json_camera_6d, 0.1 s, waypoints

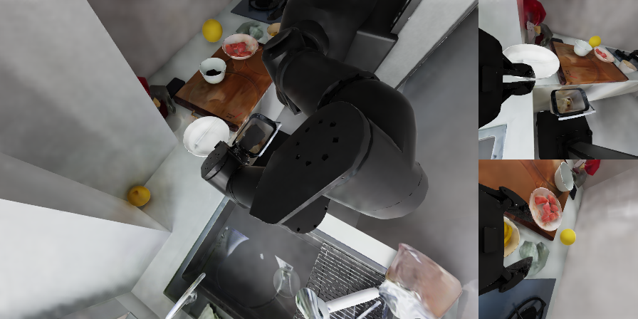R 145 -771 1010, -78 14 61, 14 -91 39, 92. L -60 -49 731, -15 -28 95, 70 65 30, 5. Camera 948, -4 -42 -91
{"right": {"position": [0.145, -0.771, 1.010], "rotation": [-0.613, -0.387, -0.688, 0.140, -0.911, 0.388], "gripper": 0.092}, "left": {"position": [-0.060, -0.049, 0.731], "rotation": [0.703, -0.704, -0.099, 0.696, 0.654, 0.298], "gripper": 0.005}}

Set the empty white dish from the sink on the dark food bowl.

{"right": {"position": [0.145, -0.771, 1.010], "rotation": [-0.613, -0.387, -0.688, 0.140, -0.911, 0.388], "gripper": 0.092}, "left": {"position": [-0.077, -0.125, 0.748], "rotation": [0.804, -0.571, -0.169, 0.594, 0.756, 0.275], "gripper": 0.000}}
